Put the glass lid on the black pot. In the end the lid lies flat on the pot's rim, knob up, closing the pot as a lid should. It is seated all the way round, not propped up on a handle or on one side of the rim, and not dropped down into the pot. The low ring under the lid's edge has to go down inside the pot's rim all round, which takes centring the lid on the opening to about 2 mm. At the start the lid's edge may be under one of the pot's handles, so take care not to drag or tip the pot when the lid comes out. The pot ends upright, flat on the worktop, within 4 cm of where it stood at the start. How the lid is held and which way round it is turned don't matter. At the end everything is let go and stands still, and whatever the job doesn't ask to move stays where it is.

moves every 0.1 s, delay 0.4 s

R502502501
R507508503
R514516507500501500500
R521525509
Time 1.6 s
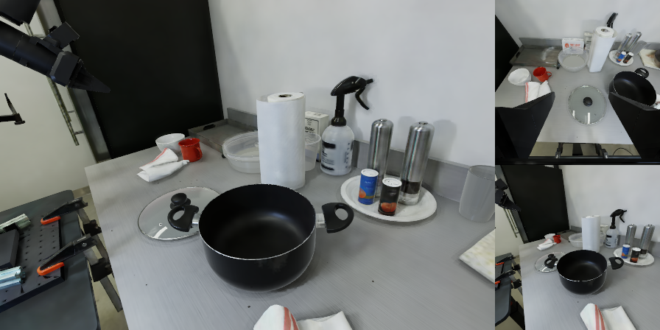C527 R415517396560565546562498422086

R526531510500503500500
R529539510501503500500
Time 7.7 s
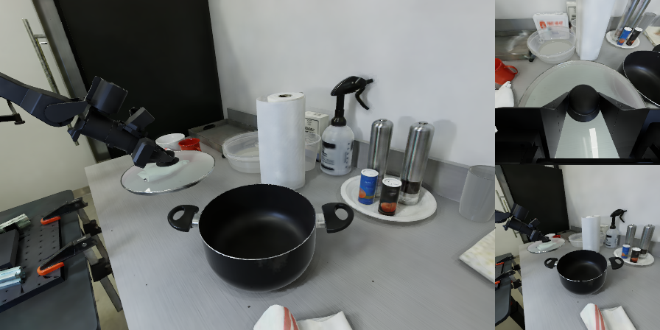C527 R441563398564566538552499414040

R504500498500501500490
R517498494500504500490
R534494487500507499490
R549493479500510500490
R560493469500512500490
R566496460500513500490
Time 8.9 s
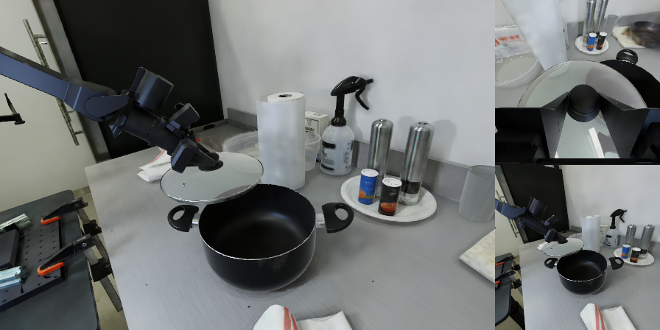C527 R480561376572566519526499403040

R516503475500505500490
R506501491
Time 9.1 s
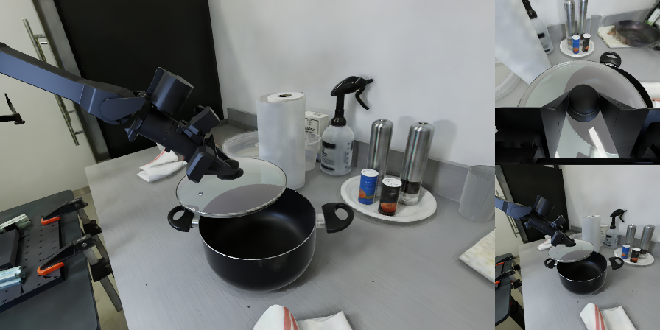C527 R491562364574567511516499401040

hold
hold
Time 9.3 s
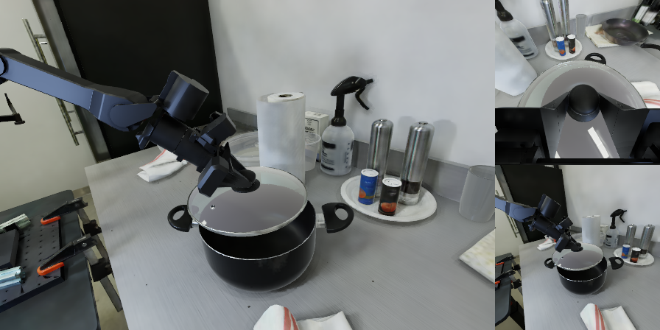C527 R497564355574567507510499401040

hold
hold
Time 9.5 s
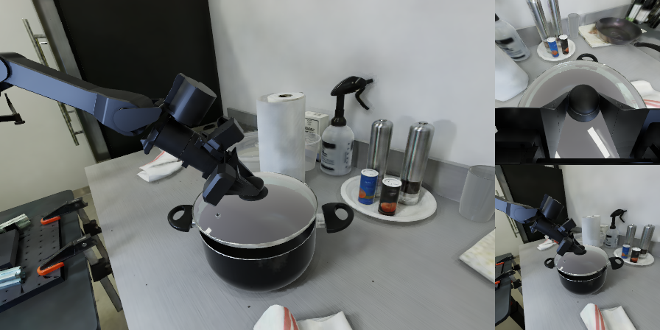C527 R499564352574567505508499400040

hold
hold
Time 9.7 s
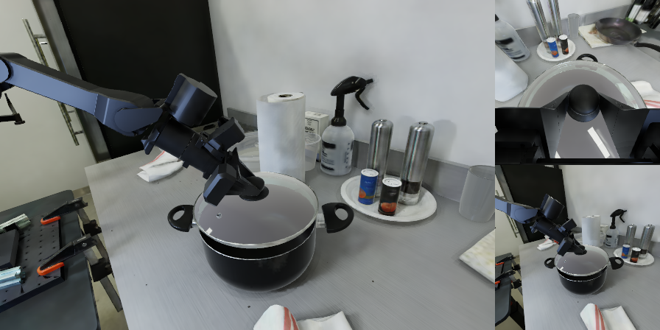C527 R499564353574567505509499400040

R500503502
R499508501501500499490
R499509501
R500508501
R500505500
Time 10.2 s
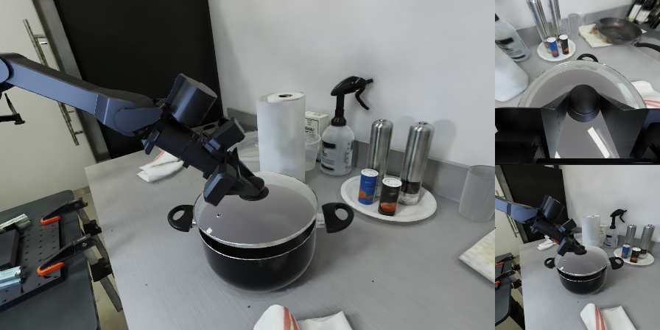C527 R499565353575566505508499400040

R500507500
R500505500
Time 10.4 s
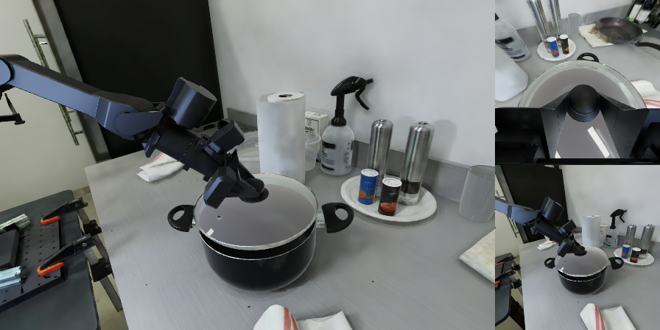C527 R498567353575566506508499400040

R500505500
R500504500
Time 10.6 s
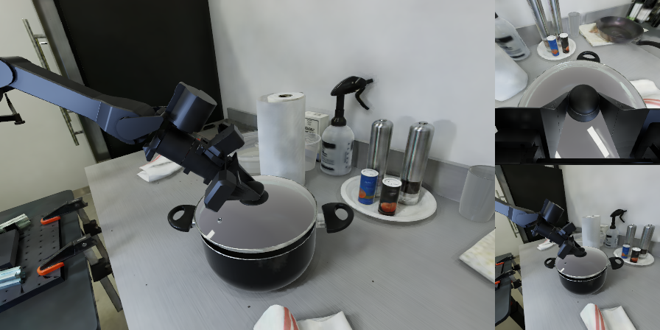C527 R498568353575566506508499400040

R500505500
R500506500
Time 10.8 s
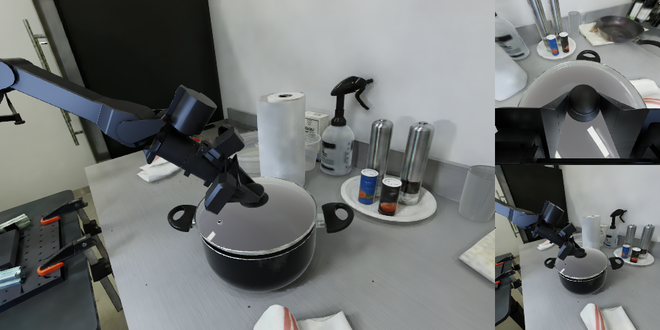C527 R498569353575566506508499400040

R500505500
R500504500
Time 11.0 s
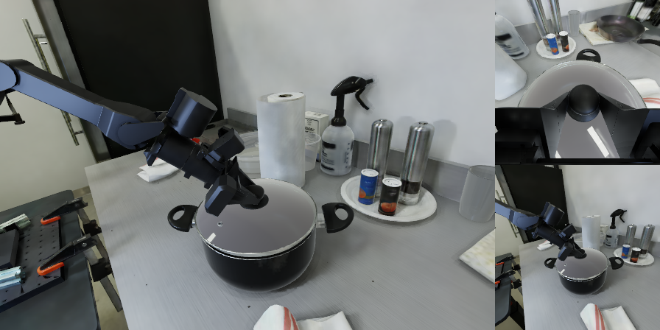C527 R498570353575566506508499400040

R500503500
R500504500
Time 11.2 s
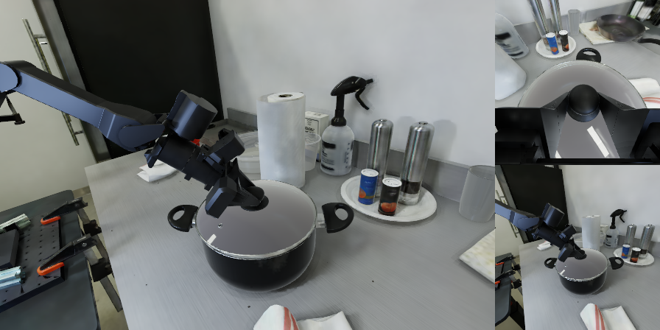C527 R498571353575566506508499400040

R500505500
R500504499
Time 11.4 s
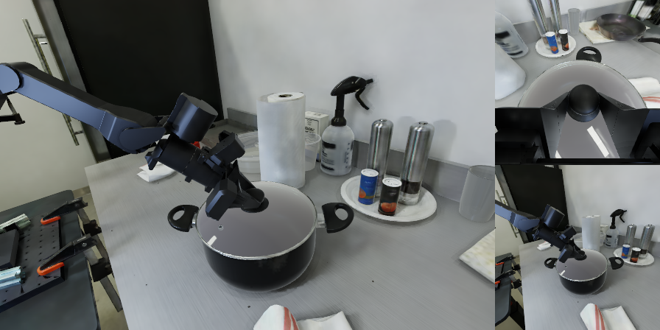C527 R498572353575566506508499400040

R500505500
R500506500
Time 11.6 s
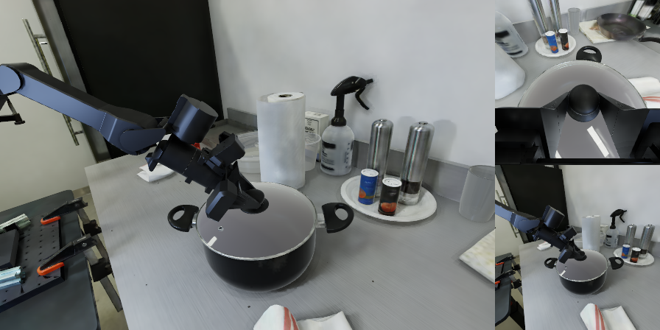C527 R498572353575566506508499400040

R500504500
R499503500
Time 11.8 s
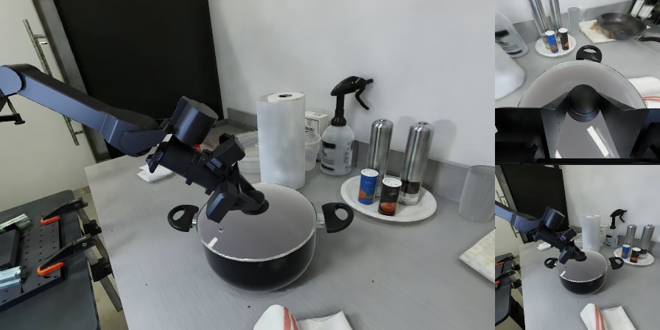C527 R498573353575566506508499400040

R499504500
R500503500
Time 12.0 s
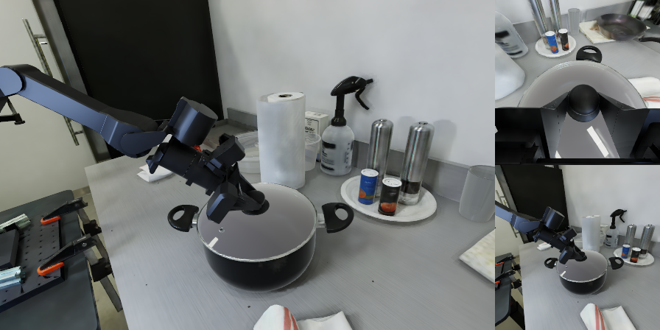C527 R499573353576565506508499400040

R499504500
R499503499
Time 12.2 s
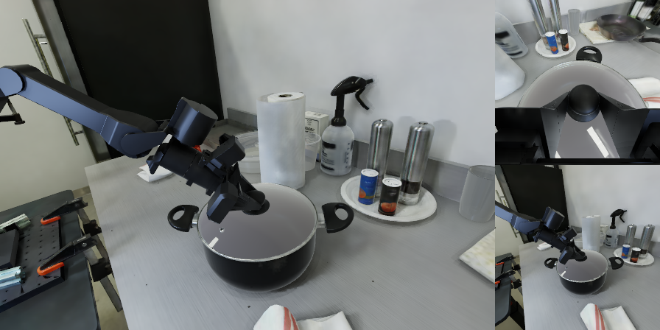C527 R499573353576565506508499400040

R499503500
R499502500
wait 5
R500501500500500500520
R500501500500500500520
R500501499500500500519
hold
R501498500
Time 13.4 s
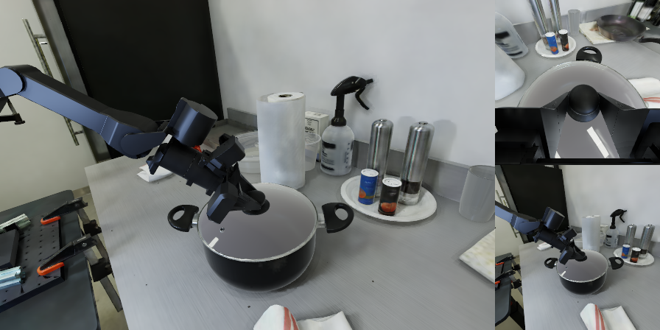C527 R499573353576565506508499400040

hold
hold
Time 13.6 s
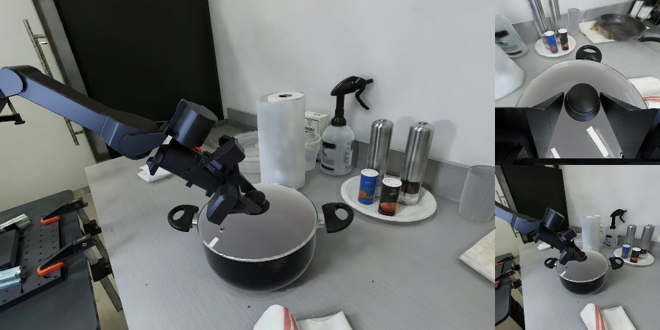C527 R498574353576565506508499400061

R501498500
R496490500500500499510
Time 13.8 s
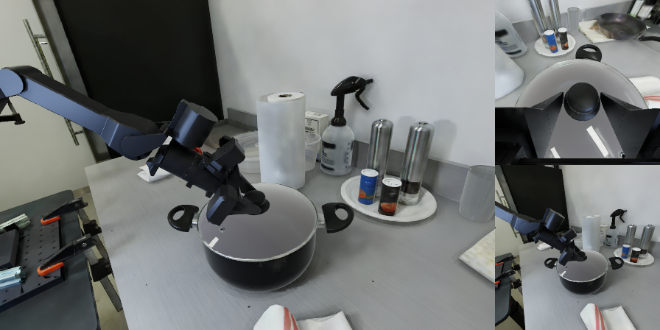C527 R498574353576565506508499400059

R491482500500500499510
R484470500500500500514
R479462499500500501507
R480464498500500501513
